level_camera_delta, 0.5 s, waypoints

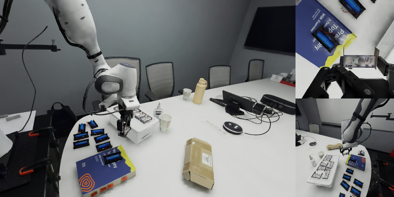R -78 495 603, -2 100 -1, 28 1 96, 70. Camera 664, 4 45 89, 100 -8 0

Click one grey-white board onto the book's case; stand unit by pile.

R464512430501581499460
